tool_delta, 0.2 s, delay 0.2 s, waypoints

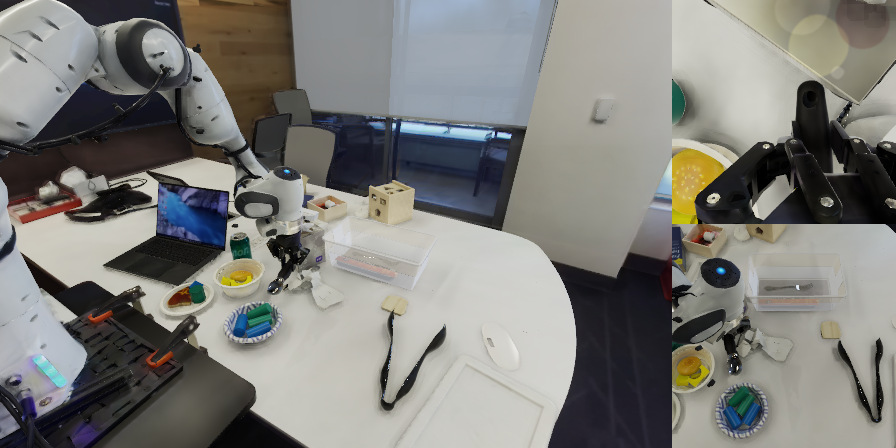R -164 589 873, -10 97 22, 94 16 -30, 31. Camera 642, -1 45 89, 100 2 0

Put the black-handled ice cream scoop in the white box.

R489490445502497498469
